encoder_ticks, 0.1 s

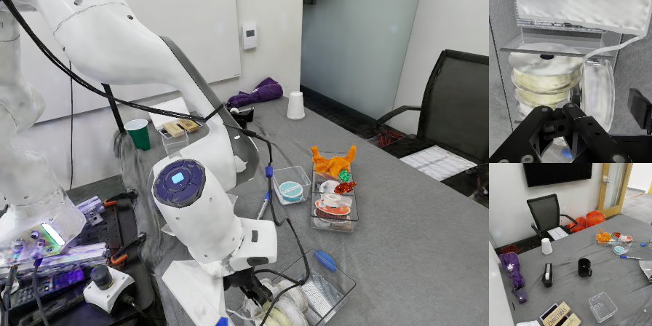R joints -31 27 -18 -126 50 154 -107, 374 -428 91, 25 1 -97, -24 97 -5, 49. Camera 252 -727 635, 33 75 -57, 89 -44 -7
1698,2360,1839,611,2617,3796,826,49

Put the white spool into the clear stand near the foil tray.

1694,2373,1843,625,2618,3794,825,49
